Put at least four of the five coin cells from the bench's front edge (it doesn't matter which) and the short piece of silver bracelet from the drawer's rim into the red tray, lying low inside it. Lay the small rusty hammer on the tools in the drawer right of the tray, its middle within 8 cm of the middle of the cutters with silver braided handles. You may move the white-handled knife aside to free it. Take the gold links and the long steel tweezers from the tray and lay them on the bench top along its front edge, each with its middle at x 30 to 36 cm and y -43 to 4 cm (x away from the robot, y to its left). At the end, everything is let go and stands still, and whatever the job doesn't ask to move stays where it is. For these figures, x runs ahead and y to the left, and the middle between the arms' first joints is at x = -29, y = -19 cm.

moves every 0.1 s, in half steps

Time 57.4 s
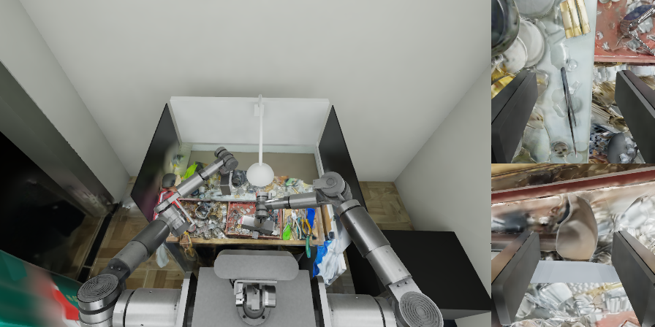C551 R514803379494598521402490519038e583682359 L481772422507600503497503400041e422713363

hold
R500502500501502502463
R500502500501502502463
R500500500500500500481
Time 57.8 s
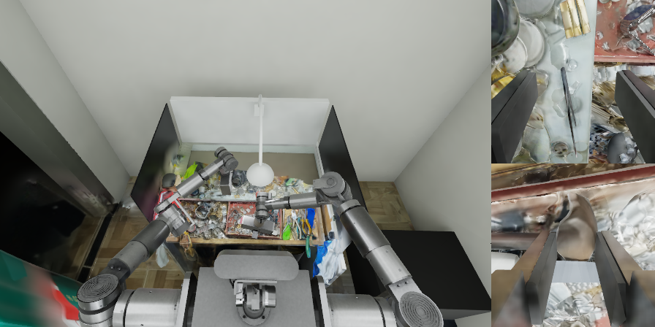C551 R514803380493597522403489520020e583682359 L481772422507600503497503400041e422713363

R500500500500500500482e510514501
R500502500500500500482e510514501
hold
hold
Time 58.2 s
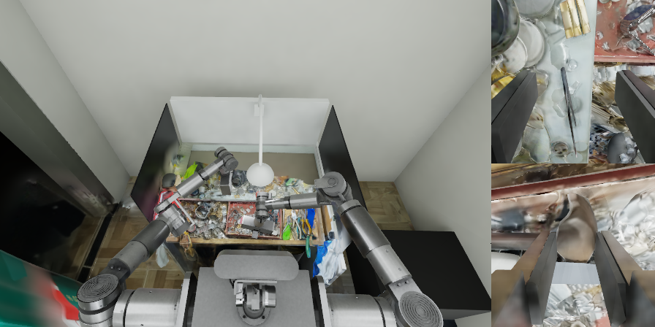C551 R514803380493597522403489520020e584683359 L481772422507600503497503400041e422713363

hold
R501486497
R501474495
R511454487
R518438480501500497490e531470505
